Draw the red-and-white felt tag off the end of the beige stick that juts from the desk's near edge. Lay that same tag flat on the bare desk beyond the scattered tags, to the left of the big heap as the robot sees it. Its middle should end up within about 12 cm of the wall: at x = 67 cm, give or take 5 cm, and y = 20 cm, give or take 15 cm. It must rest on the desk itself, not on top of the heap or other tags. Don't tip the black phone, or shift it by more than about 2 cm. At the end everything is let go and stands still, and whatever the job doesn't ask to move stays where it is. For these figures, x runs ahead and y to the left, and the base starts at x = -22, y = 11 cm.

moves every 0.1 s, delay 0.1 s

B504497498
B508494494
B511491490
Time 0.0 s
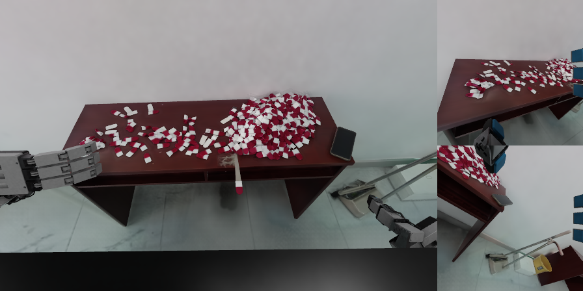C553 R622639304500561579400499500141e626632219 L380635329501559580587460529145e356625262 E500554

B514489488
B516488487
B516488486
B517488486
B516487485
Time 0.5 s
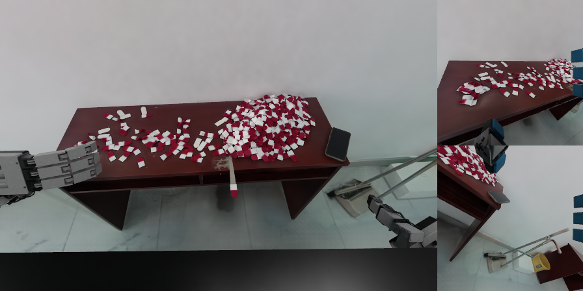C553 R625644307500561579400499500141e628637221 L382640333501559580587460529145e359630265 E500554

B516487485
B516487485
B516488485
B517488485
B517488485
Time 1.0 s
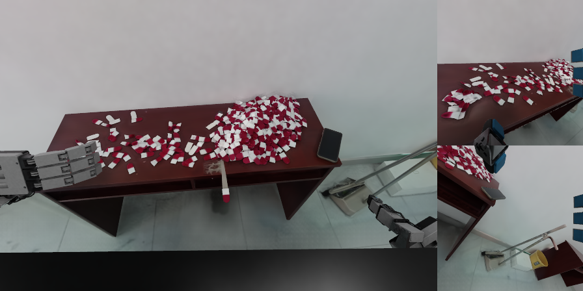C554 R617641305500561579400499500141e620634220 L375637331501559580587460529145e351627264 E500554

B517488486
B517487486
B516487486
B516487485
B516487485
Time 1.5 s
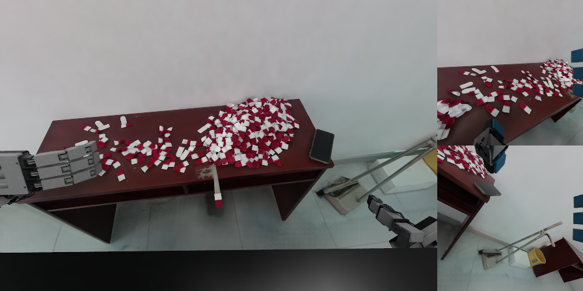C553 R622641306500561579400499500141e625634220 L380637330500559580587460529145e356627263 E500554

B516488485
B517488485
B517488485
B517488485
B516488485
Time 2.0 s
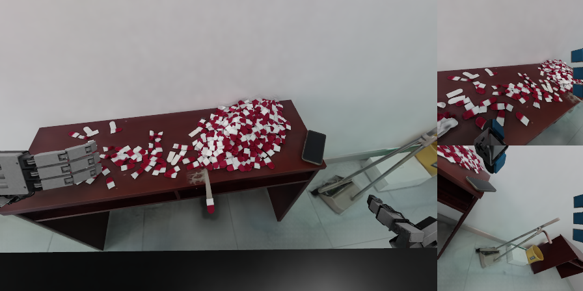C554 R625641305499561579400499499141e629634220 L382637328500559580586460530145e359628261 E500554

B516487485
B516487486
B516487486
B517488486
B517488485
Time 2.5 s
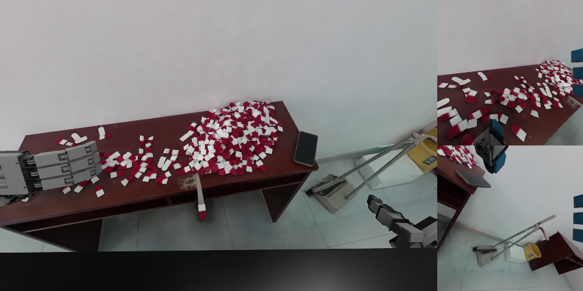C553 R623640307500561579400499500141e627633222 L381636332500559580587460529145e357626264 E500554

B517488485
B517488485
B516488485
B516488485
B513491489
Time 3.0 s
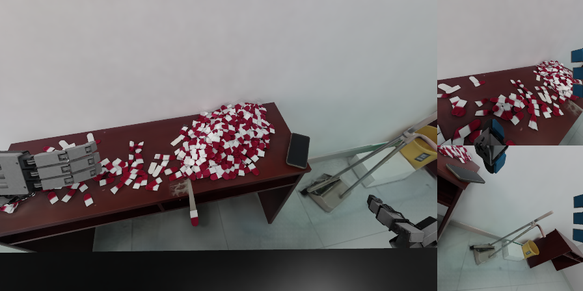C553 R626639307499561579400499499141e630632221 L383635330500559580586460530145e360625262 E500554

B509494493
B505496495
hold
hold
hold
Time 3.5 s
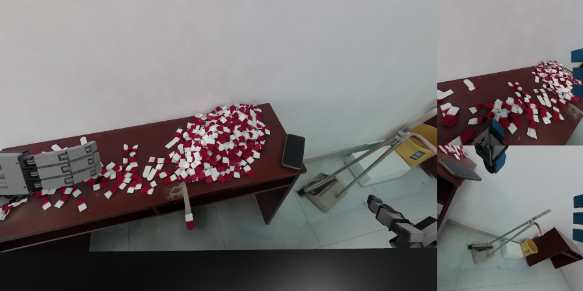C554 R624645304500561579400499500141e627638219 L381641330501559580587460529145e358632263 E500554

L506504501498500499500e503501501
L522515502491500497500e512504503
L544528502482501495500e524506505
L566537499476504494500e534507508
L584539492472506494500e542506509
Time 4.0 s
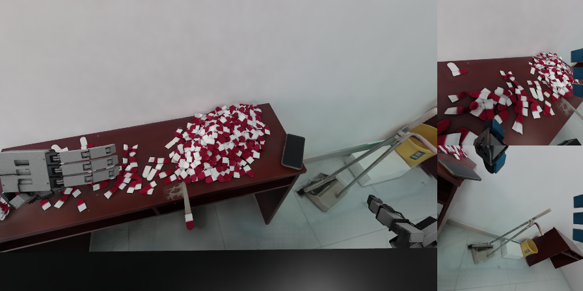C554 R624645304500561579400499500141e627638219 L392649331504571570585461535144e363633264 E500554

L598536483470509497500e548504509
L607530473472512501500e550500509
L607522463475514504500e550497507
L599514457480516506500e548493507
L585507456485515508500e543490506
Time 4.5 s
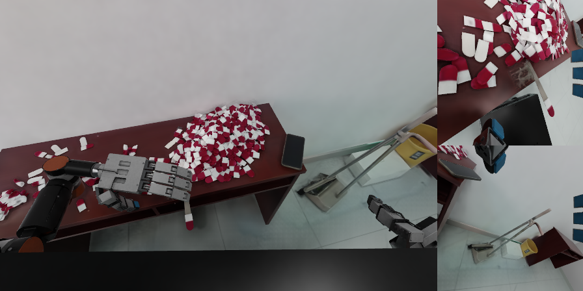C553 R624645304500561579400499500141e627638219 L451669316511598516593484534144e391634268 E500554

L567502460490513509500e536490504
L547500469495510507500e526491503
L526498482497506504500e515494502
L509499494499502502500e506497502
L502499499
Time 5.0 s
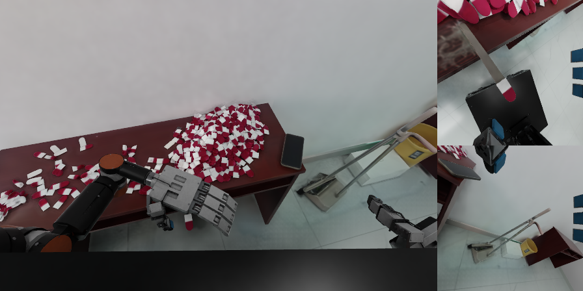C553 R624645304500561579400499500141e627638219 L478670300500600500598500518144e406630270 E500554

hold
hold
hold
L500505503500501500467
L500510506500501499467
L500509507500500499506
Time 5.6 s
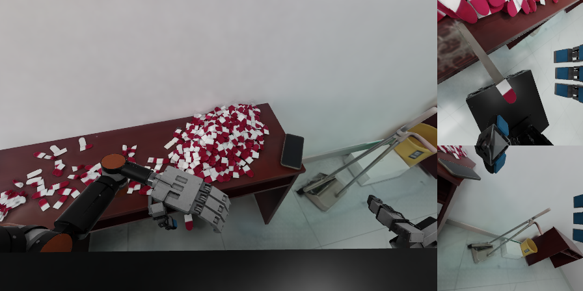C553 R624645304500561579400499500141e627638219 L478672301500600500599500517107e406630272 E500554

L500510506499500500474
L500511505499500500473
L500509504500500500505
L500510502500500500487
L500512501500500500486
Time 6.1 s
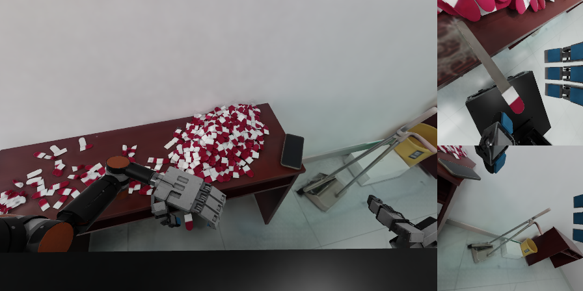C553 R624645304500561579400499500141e627638219 L478677303501600500599499517080e407627276 E500554

L500508501
L500507501500500500492e497494508
L500509500500500500491e497493509
L499507500500501501492
L500504500500500500493
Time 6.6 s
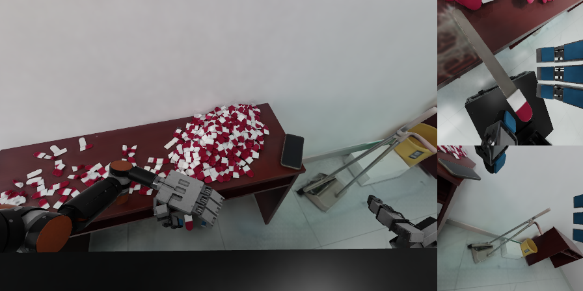C553 R624645304500561579400499500141e627638219 L478683304501600500599499516052e406624280 E500554

L500501500500500500492
L500500500500500500492
hold
hold
hold
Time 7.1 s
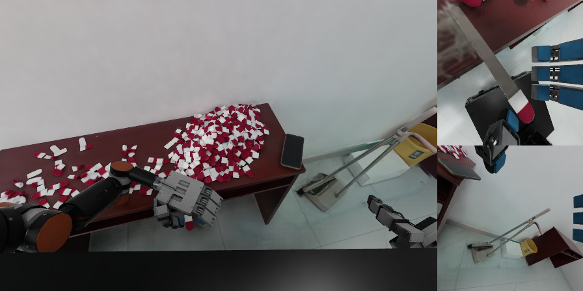C553 R624645304500561579400499500141e627638219 L478684304501600500599499516037e406623280 E500554

L500500500500500500471
L500500500500500500471
hold
hold
hold
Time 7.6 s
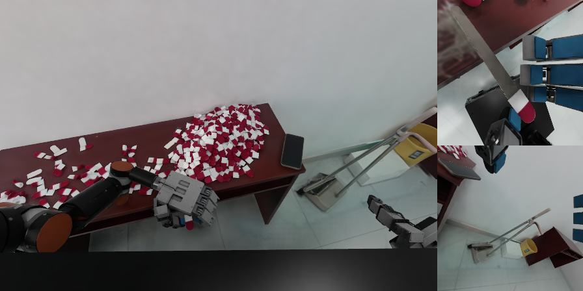C553 R624645304500561579400499500141e627638219 L478684304501600500599499516009e406624280 E500554

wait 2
L500499497
L501499494
L502500490
L503500487
L503501486
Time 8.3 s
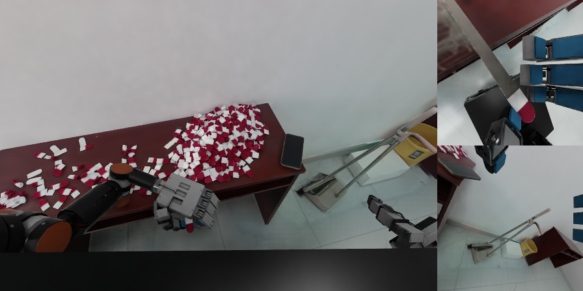C553 R624645304500561579400499500141e627638219 L479684302501600500599499517009e406626277 E500554

L501501492
L501500492
L502500488
L503500486
L502500492
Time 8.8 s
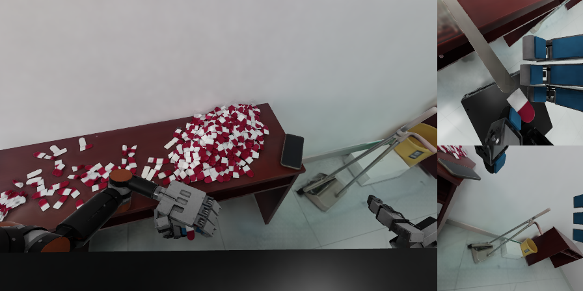C553 R624645304500561579400499500141e627638219 L480684295501600500599499516009e405631270 E500554

L501499495
L501496494
L501491495
L500488497e493502498
L500487498e492501499
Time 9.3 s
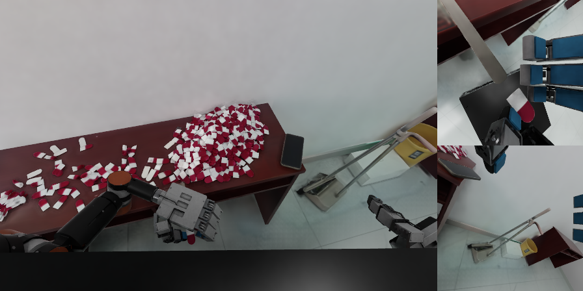C553 R624645304500561579400499500141e627638219 L481682292501600500599499517009e405633266 E500554

L500491499
L500491500
L500488500
L500487501
L499486501
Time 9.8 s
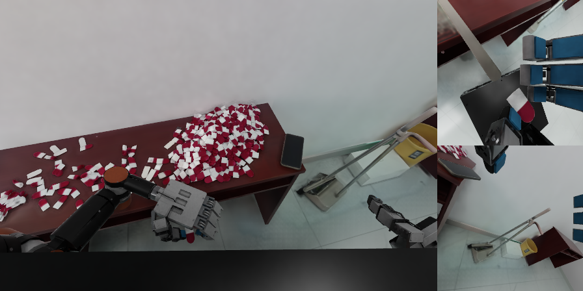C553 R624645304500561579400499500141e627638219 L481676292501600500599499517009e402634265 E500554

L499487501
L500487501
L500492501
hold
hold
